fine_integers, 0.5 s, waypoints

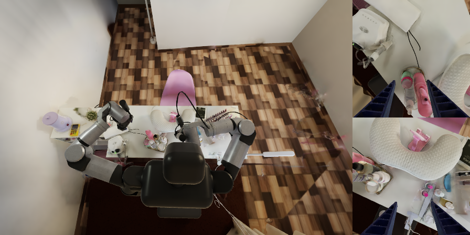R 304 -30 299, 38 18 -91, 43 -90 0, 57. L 355 358 278, 9 15 -98, 87 -50 1, 55. Camera 26 -4 1234, 38 2 -92, 2 -100 -1
30407,-2998,29904,-29074,-6553,-6386,5672,35465,35833,27789,-26404,-15349,-2382,5505

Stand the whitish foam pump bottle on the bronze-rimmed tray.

done
